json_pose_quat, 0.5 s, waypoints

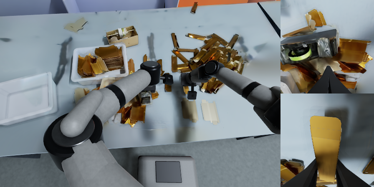R 566 -43 29, 28 0 -96, 1 100 0, 26. L 465 193 144, 0 0 -100, -100 -1 0, 0. Camera 147 223 757, 43 0 -90, 0 -100 0
{"right": {"position": [0.566, -0.043, 0.029], "rotation": [0.143, 0.005, 0.990, 0.000], "gripper": 0.026}, "left": {"position": [0.465, 0.193, 0.144], "rotation": [0.002, -0.711, 0.704, -0.001], "gripper": 0.000}}

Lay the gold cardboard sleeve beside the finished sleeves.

{"right": {"position": [0.563, -0.042, 0.015], "rotation": [0.136, 0.002, 0.991, 0.002], "gripper": 0.024}, "left": {"rotation": [0.003, -0.711, 0.703, -0.001]}}
